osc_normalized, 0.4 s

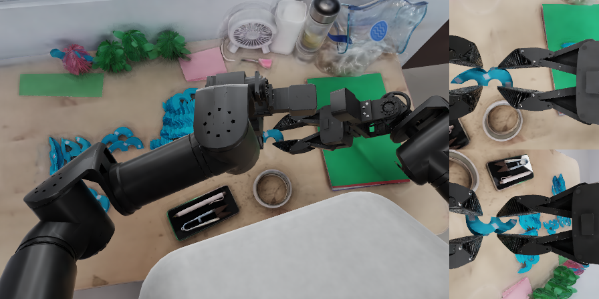R 382 -100 113, 8 78 -62, 99 -10 0, 28. L 386 -60 124, -2 -26 -97, -100 9 0, 27. Camera 151 34 920, 25 -2 -97, -6 -100 0

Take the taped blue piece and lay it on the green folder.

[-0.007, -0.002, -0.007, -0.006, 0.012, -0.003, 1.00, -0.005, -0.001, 0.000, 0.000, 0.004, 0.000, 0.60]
